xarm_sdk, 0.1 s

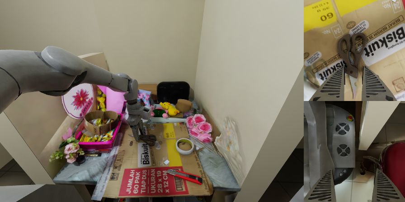R -201 -270 -166, 34 0 -94, 0 -100 0, 119. L 332 113 20, -4 -7 -100, -92 39 1, 52. Base. Camera -249 22 567, 89 1 -46, -2 -100 -5
right.set_servo_cartesian([-201.0, -269.9, -166.1, -179.7, -20.1, -0.1])
right.set_gripper_position(843)
left.set_servo_cartesian([332.3, 112.8, 20.4, 179.7, -4.8, -113.1])
left.set_gripper_position(369)
base.move(0.0, 0.0, 0.0)

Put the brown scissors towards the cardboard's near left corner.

right.set_servo_cartesian([-200.8, -269.7, -166.0, -179.7, -20.1, -0.1])
left.set_servo_cartesian([332.9, 110.4, 21.6, 179.9, -4.9, -113.2])
left.set_gripper_position(308)
